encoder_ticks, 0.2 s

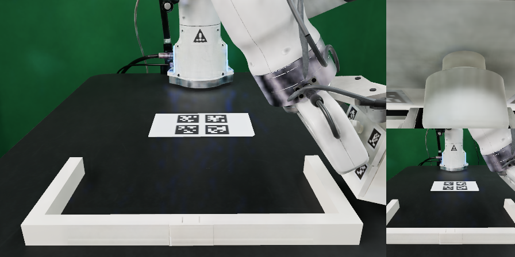R joints 9 36 2 -112 54 142 100, 586 161 74, 0 53 -85, 100 -3 -2, 18. Camera 1018 -33 296, -92 1 -39, 2 100 -2
2150,2463,2068,771,2665,3667,3189,18

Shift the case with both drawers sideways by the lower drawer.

2170,2480,2061,785,2653,3697,3208,0
